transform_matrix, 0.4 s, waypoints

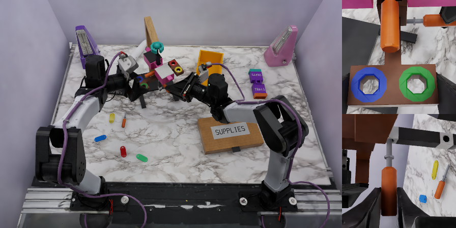R 387 55 162, 54 84 -10, 14 -21 -97, 13. L 390 162 189, 50 -81 -29, -85 -52 -2, 70. Camera -175 60 936, 50 -1 -87, 0 -100 1
right matrix: 0.831 0.144 0.537 0.387 -0.505 -0.210 0.837 0.055 0.233 -0.967 -0.102 0.162; gripper: 0.013
left matrix: 0.138 -0.852 0.504 0.390 -0.258 -0.523 -0.813 0.162 0.956 -0.018 -0.292 0.189; gripper: 0.070

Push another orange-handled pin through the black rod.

right matrix: 0.833 0.146 0.534 0.400 -0.502 -0.209 0.839 0.064 0.234 -0.967 -0.100 0.161; gripper: 0.000
left matrix: 0.141 -0.850 0.508 0.392 -0.257 -0.526 -0.811 0.163 0.956 -0.016 -0.292 0.188; gripper: 0.058
